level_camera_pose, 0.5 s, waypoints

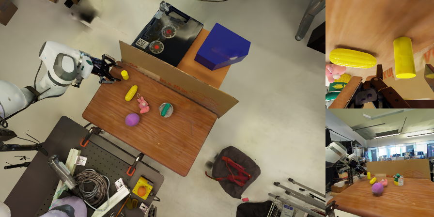R -198 994 345, 72 69 -4, 5 1 100, 60. Camera 1056, 1 98 17, 100 -1 0
R450749336572569496505501600060

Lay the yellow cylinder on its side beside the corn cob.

R455755338571571497504500600020
